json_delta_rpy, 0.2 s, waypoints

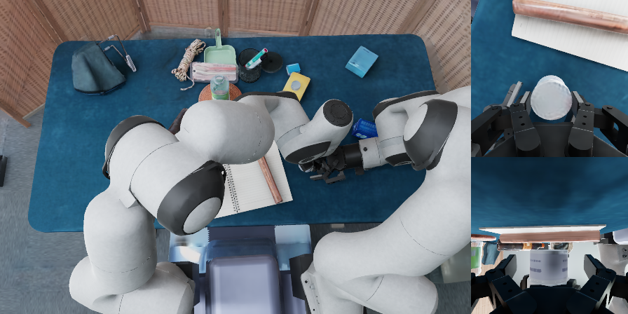R 341 -220 62, -3 94 -34, -100 -3 0, 85. L 343 -210 96, -1 0 -100, 89 45 -1, 50. Camera 19 35 1126, 32 -2 -95, -6 -100 0

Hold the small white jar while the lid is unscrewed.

{"right": {"position": {"x": 0.1, "y": 2.0, "z": -2.0}, "rotation": {"roll": -0.4, "pitch": 0.1, "yaw": -0.4}}, "left": {"position": {"x": -1.9, "y": 2.1, "z": 2.0}, "grip": 0.12}}
